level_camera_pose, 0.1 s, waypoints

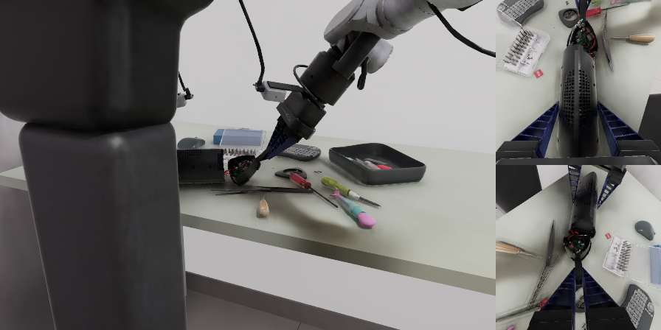R 46 236 780, -61 79 7, -24 -27 93, 14. L -150 272 774, 61 79 6, 9 1 -100, 73. Camera 300, 0 32 95, 100 0 0
R511559445439579507476473593014 L462568443561579506509501400073

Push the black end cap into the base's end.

R510556446448585507464471589000 L462568443562578506509500400033
